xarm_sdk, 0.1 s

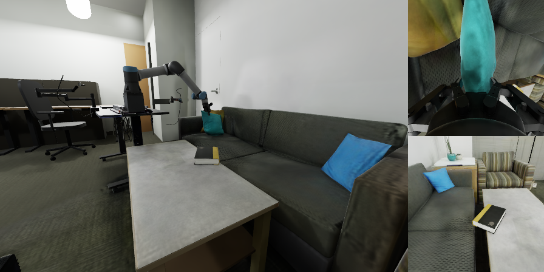R 148 761 221, 40 -13 -91, 91 -5 41, 64. Camera 1516 -378 422, -76 60 -24, 62 78 0
arm.set_servo_cartesian([147.6, 760.9, 220.8, 155.7, 5.8, 84.1])
arm.set_gripper_position(643)

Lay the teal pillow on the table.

arm.set_servo_cartesian([147.0, 764.1, 270.2, 155.8, 5.4, 84.1])
arm.set_gripper_position(244)
